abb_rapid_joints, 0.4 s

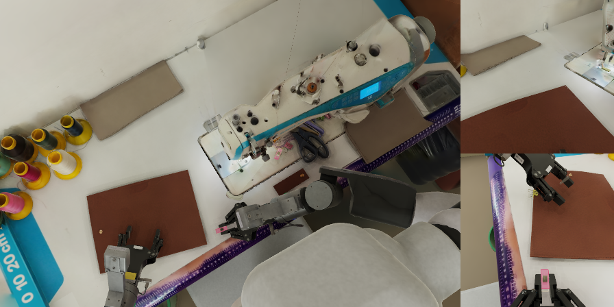R joints -18 38 -35 -120 1 20 30, 218 40 33, 22 80 -55, 96 -27 1, 9. L joints 33 78 27 -116 -45 -12 4, 308 210 36, 65 -53 -54, -64 -77 0, 60. Camera 137 75 1082, 21 -13 -97, -52 -85 0
T_ROB_R: MoveAbsJ [-18.2,38.0,-35.3,-120.1,0.5,20.2,30.4], vmax, fine, tool0;
T_ROB_R: g_MoveTo 8.8;
T_ROB_L: MoveAbsJ [32.9,77.9,27.0,-116.5,-45.0,-11.6,3.8], vmax, fine, tool0;
T_ROB_L: g_MoveTo 60.4;

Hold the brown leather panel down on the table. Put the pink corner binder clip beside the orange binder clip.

T_ROB_R: MoveAbsJ [-36.5,42.2,-21.0,-123.6,8.5,10.5,16.0], vmax, fine, tool0;
T_ROB_R: g_MoveTo 0.0;
T_ROB_L: MoveAbsJ [49.5,84.9,31.9,-120.8,-38.7,-31.9,29.4], vmax, fine, tool0;
T_ROB_L: g_MoveTo 23.6;
